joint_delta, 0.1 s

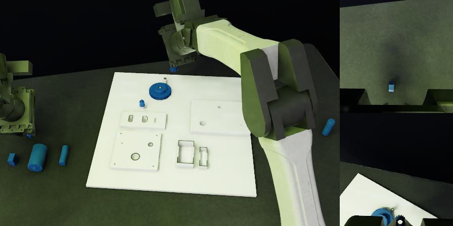R joints 11 131 110 -23 -1 -1, 578 -133 92, 71 16 -69, 22 -98 0, 13. L joints 1 112 78 -24 5 8, 449 253 48, 53 -7 -85, -14 -99 0, 27. Camera -131 12 717, 65 -12 -75, -19 -98 0

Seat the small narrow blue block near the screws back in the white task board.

R513540551469508508487 L515471489514524523501
